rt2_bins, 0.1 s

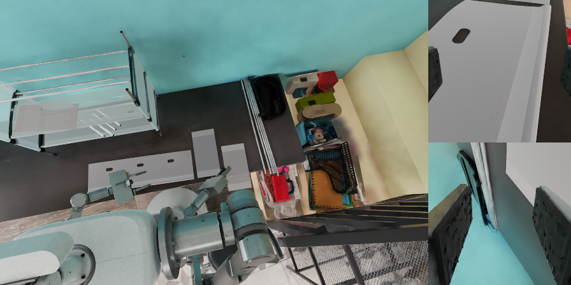R 232 -417 95, 58 -71 -40, 6 53 -84, 36. L 269 27 83, 20 -89 -40, -98 -21 -1, 70. Camera 70 -319 1260, 27 -5 -96, -20 -98 0

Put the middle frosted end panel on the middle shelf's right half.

0 112 134 120 115 140 133 157 128 128 128 128 128 128 65
